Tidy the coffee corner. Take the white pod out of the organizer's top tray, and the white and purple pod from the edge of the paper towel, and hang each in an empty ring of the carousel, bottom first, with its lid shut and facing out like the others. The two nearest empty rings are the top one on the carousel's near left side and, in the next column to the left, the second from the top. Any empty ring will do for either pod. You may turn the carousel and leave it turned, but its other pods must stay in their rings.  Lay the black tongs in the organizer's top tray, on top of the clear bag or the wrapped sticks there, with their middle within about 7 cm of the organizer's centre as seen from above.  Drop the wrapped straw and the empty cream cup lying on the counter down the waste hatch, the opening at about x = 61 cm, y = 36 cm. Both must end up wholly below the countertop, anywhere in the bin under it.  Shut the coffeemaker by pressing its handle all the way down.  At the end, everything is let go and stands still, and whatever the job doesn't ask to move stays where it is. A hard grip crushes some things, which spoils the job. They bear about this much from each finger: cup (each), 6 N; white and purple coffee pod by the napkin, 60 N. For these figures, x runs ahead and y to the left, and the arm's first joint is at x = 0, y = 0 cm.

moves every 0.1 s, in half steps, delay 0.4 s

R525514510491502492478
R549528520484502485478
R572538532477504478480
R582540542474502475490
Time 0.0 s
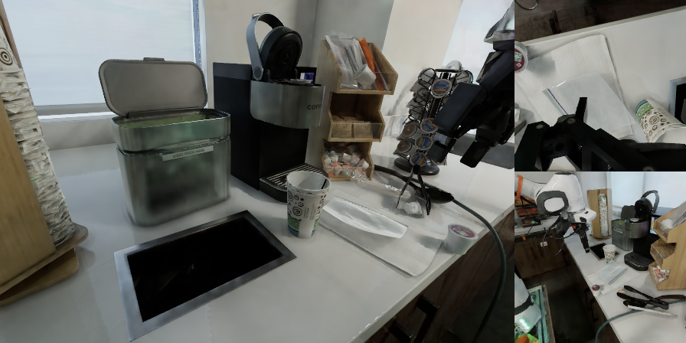C525 R575533338477597505409480463089e661438244

R586540546472502473500
R581540548472500473500
R581540548472500473500
R582540546470500473500
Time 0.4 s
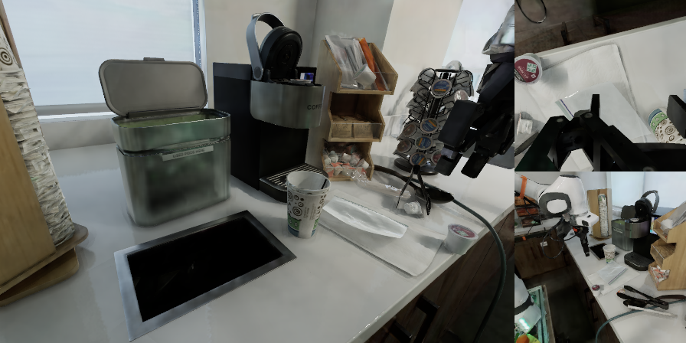C525 R583538340483599498407484467066e658437248

R582538546470500473500
R574542542474500475500
R563544538477500480500
R552542531480500483500
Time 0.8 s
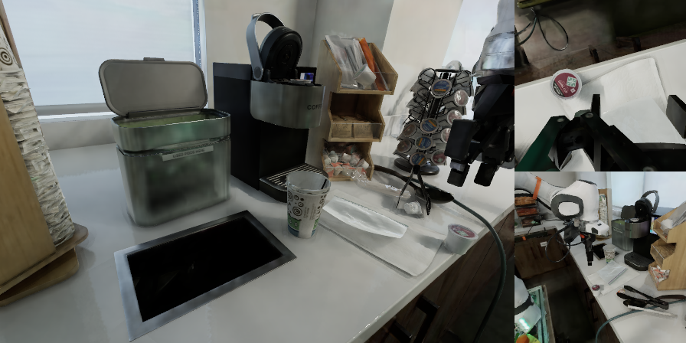C525 R595545345495599485405491470066e651434258

R539530522486498488500
R526524516489498490500
R516520513493496493500
R513516508497496495500
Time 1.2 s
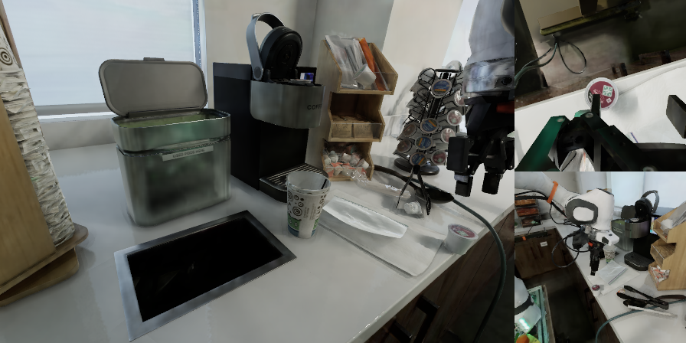C525 R605552350504597475404497473066e645433269

R511516508
R511516510
R510516512
R510518512
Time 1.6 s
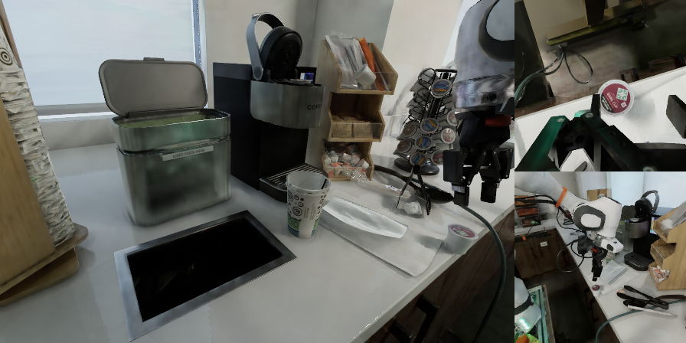C525 R607557351507595470404499473066e641433275

R511518510
R511514508
R511508508
R511504506
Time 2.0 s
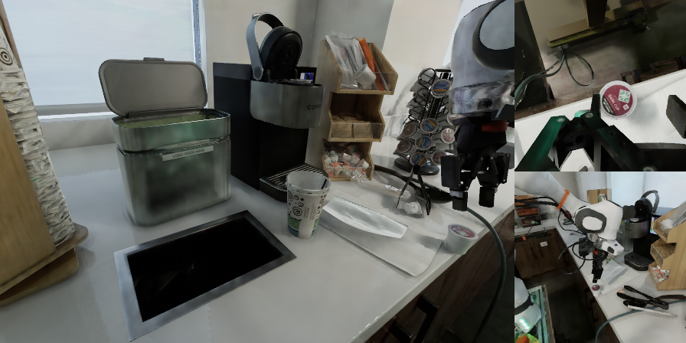C525 R607559351508595470404499473066e640433277

R511502506
R511500506
R511500506
R509500506
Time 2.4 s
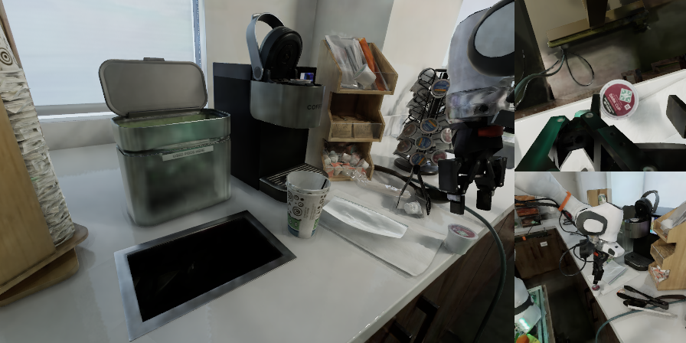C525 R607561351508595470404500473066e640433278

R506500503
hold
hold
hold
hold
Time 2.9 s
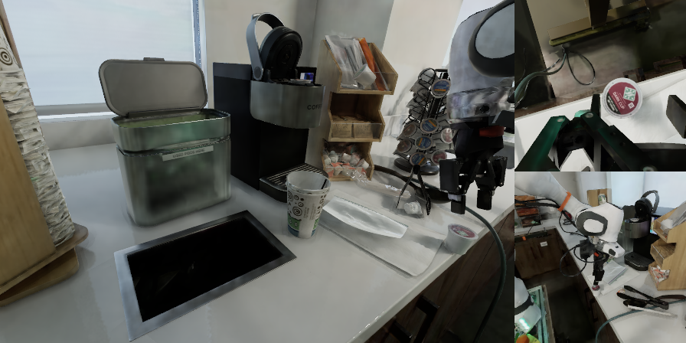C525 R608561352509595470404500472066e640433279

R502520498498502500500
R503538496
R503546496
R502548498
R500542500
R500536500
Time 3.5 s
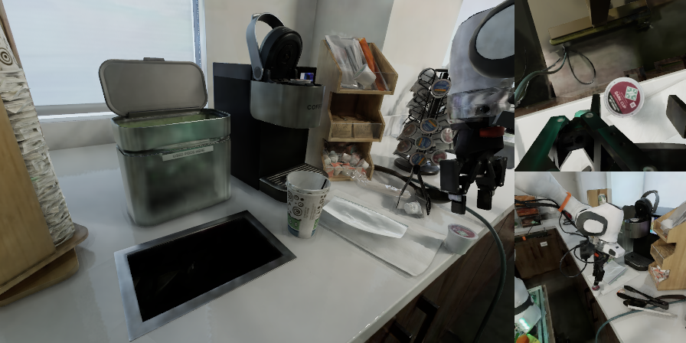C525 R608562352509595471404500471066e639433279

R498528500
R498524500
R498518500
R496518499
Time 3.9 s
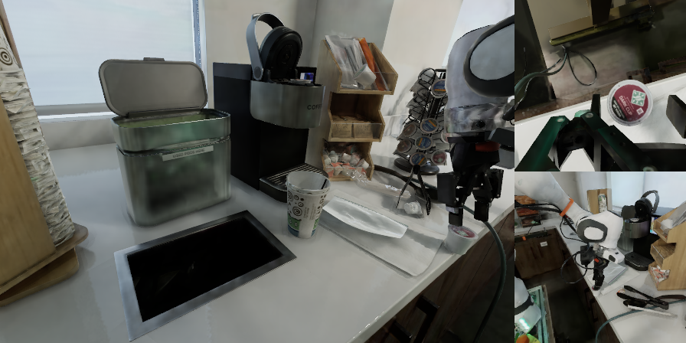C525 R609569352509595470404501471066e638434282

R496518499
R496518499
R496514499
R496510499
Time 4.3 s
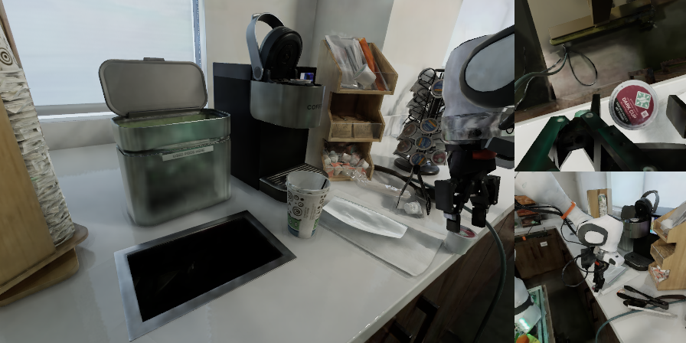C525 R609572352510595470404501471066e637434285

R496506499
R496504499
R494502499
R494502499
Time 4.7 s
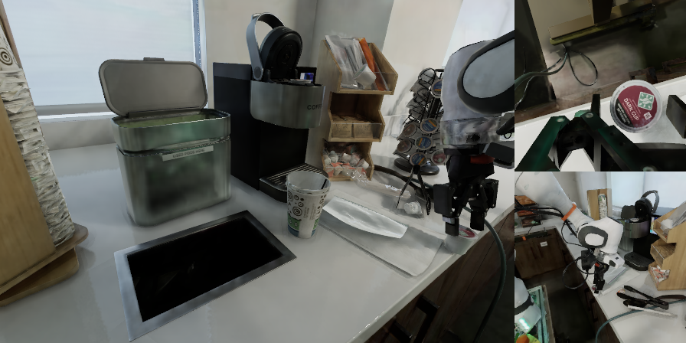C525 R609574352510595470404501471066e636435286

R494500499
hold
hold
hold
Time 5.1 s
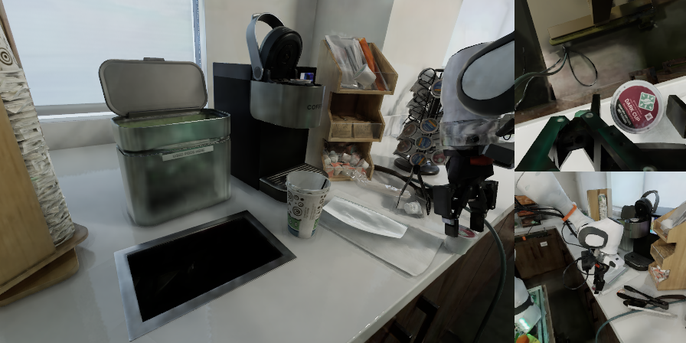C525 R609574352509595470404500472066e636435286

hold
R500500502500500500460
R500500502500500500460
R500500502500500500460
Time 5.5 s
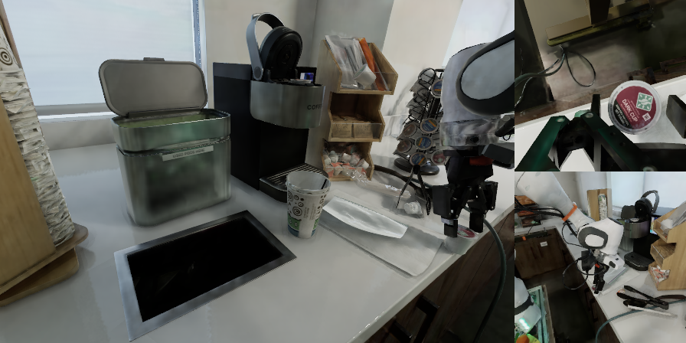C525 R609574352509595470404500472066e636435286

R500500502500500500460
R500500502500500500460
R500500502500500500460
R500500502500500500460
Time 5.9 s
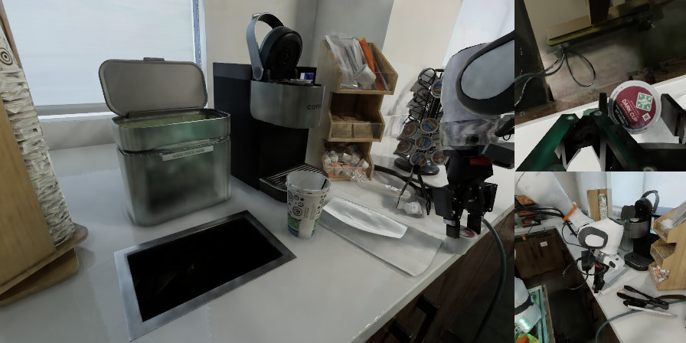C525 R609574352509595470404500472049e636435286

hold
hold
hold
hold
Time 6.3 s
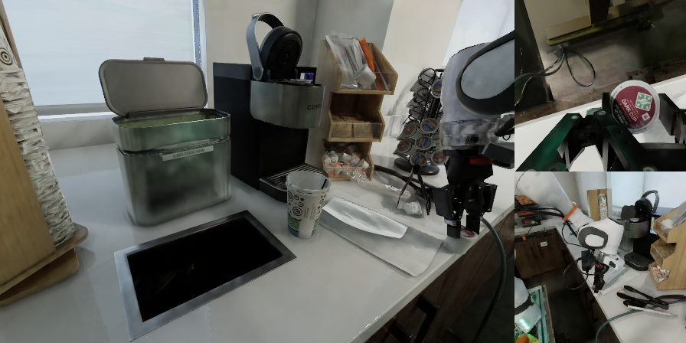C525 R608574352508595470404500472049e637435285

R503454507512500502490
R506410511525502506490
R528382537537502508490
R554366555543504509490
R577372565547506508490
R586384571545506507490
R588396573545502507490
R583402574543500507490
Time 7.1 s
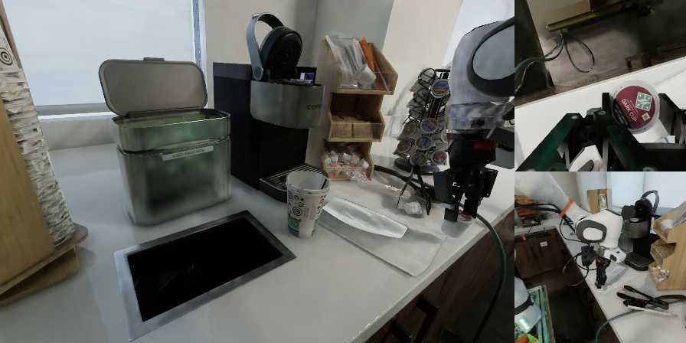C525 R609562359504598482404499473049e641433278

R581404578543500507490
R578404579544500505490
R578402583542502505490
R575398585542502505490
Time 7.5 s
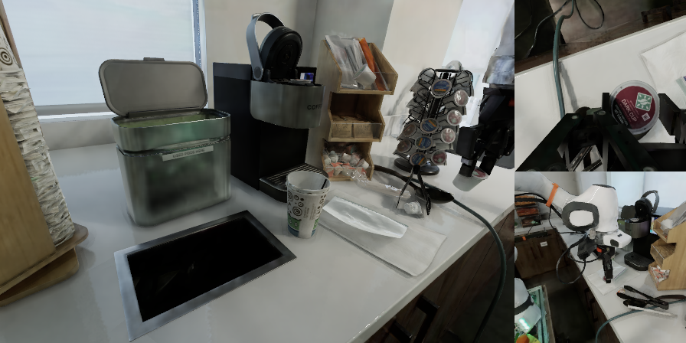C525 R623543375498600507403499477049e649433264

R575398589542500505490
R575398591542500505490
R575398591541500507490
R570398592539502506490
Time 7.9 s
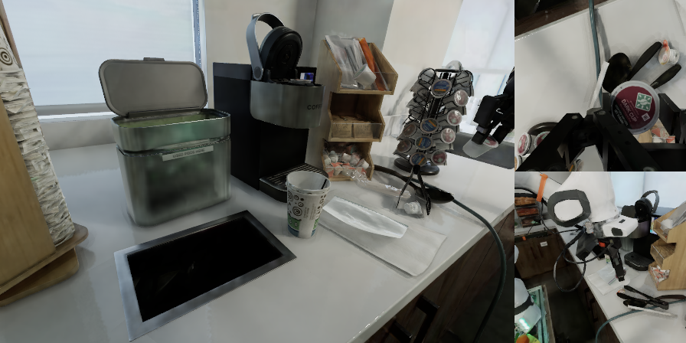C525 R635529390493595529402500479049e652434259

R566398594539500508490
R561400597539500508490
R553408600537500508490
R548418603535500508490
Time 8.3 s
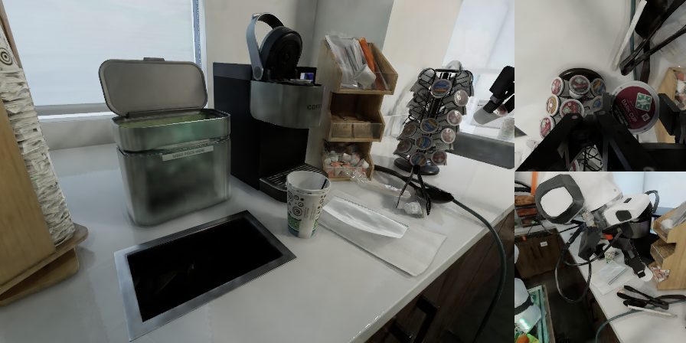C525 R648514404491586550402501481049e655434258

R527446596525498506490
R511470585516498503490
R496488572508498499490
R489494553
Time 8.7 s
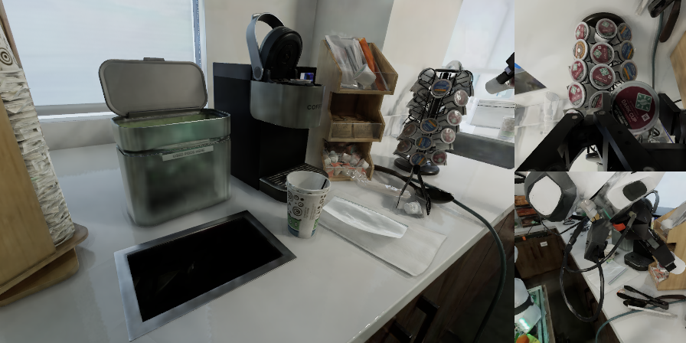C525 R658500418488574566401499483049e657434262

R487500544
R486502536
R487502532
R487502528
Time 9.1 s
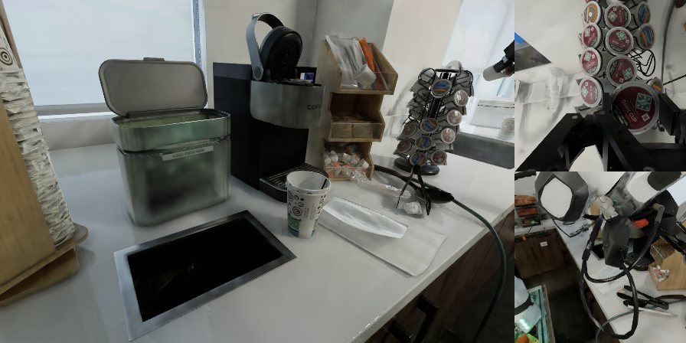C525 R660498427487571569401499483049e657434269

R487502528
R488502526
R486502526
R486500522
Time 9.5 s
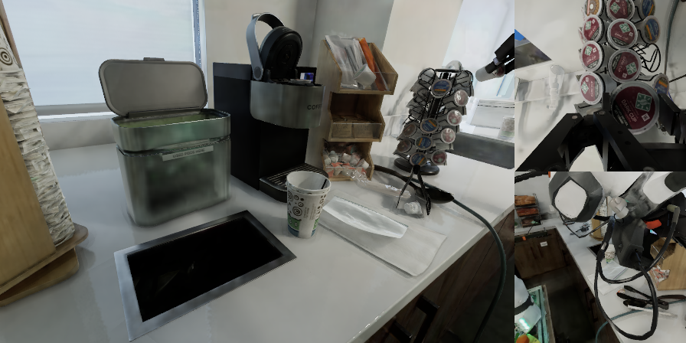C525 R659499431488571569401499483049e655434273

R487498516
R488496512
R489496508
R489496506
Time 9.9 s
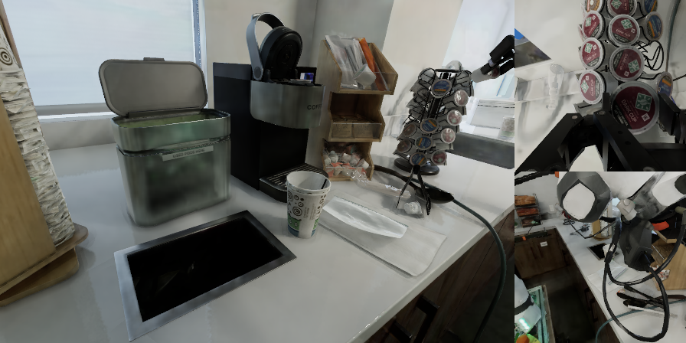C525 R659499433488571569401499483049e654434276

R491496505
R493498503
hold
hold
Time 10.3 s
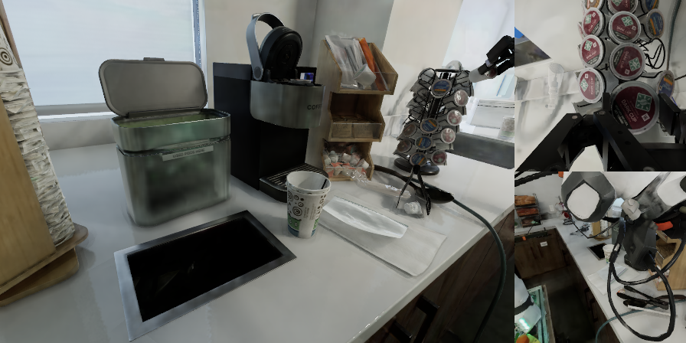C525 R658499434488571570402500483049e653434277

hold
hold
R497506504
R495510507502500500490
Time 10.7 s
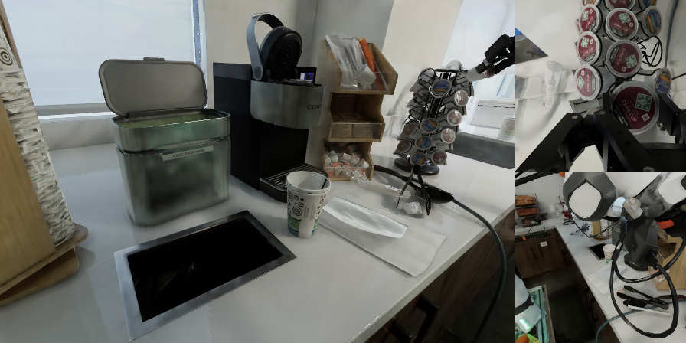C525 R658499435487571570402500482049e653434278

R492512511
R492512509
R494512511
R496510514
R497508516
R498504512
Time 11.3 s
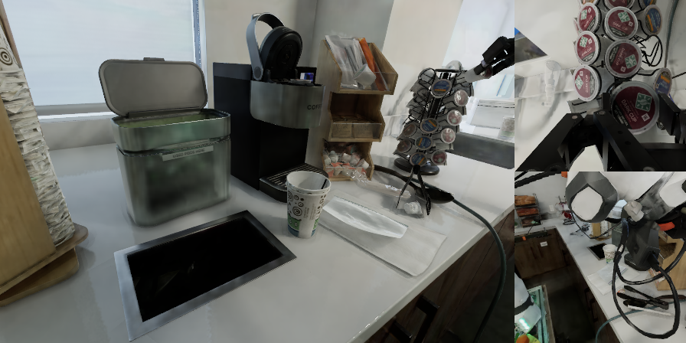C525 R657500436487570570402500482049e652434279

R501502508
hold
hold
hold
